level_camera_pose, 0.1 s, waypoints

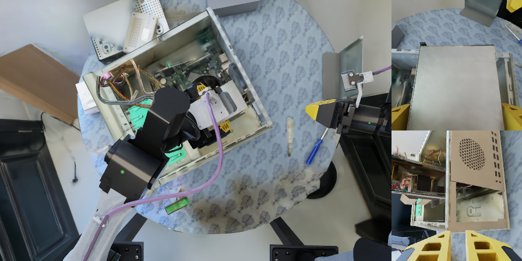R 244 637 60, -87 43 25, 49 83 26, 9. L 14 574 55, 63 67 39, 52 1 -85, 69. Camera 857, -5 100 1, 100 5 0
R561659265413543525549583526009 L503643264563567539552501415069

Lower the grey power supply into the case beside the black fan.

R561661265413544525549584524009 L507647260569568526546488412028
